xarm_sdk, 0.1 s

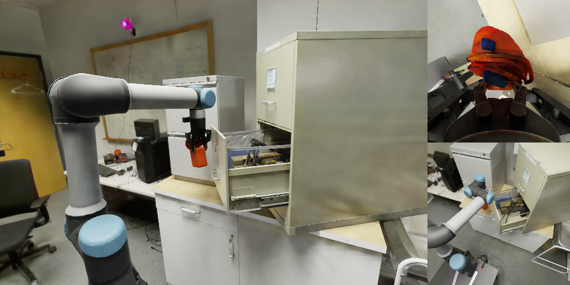R 544 52 323, 0 1 -100, 91 -40 0, 53. Camera -253 -555 592, 81 53 -24, 54 -84 -5
arm.set_servo_cartesian([543.6, 51.6, 322.6, -179.8, -0.5, 66.2])
arm.set_gripper_position(532)

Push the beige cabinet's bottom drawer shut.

arm.set_servo_cartesian([556.9, 36.8, 322.4, -179.9, -0.3, 66.1])
arm.set_gripper_position(143)
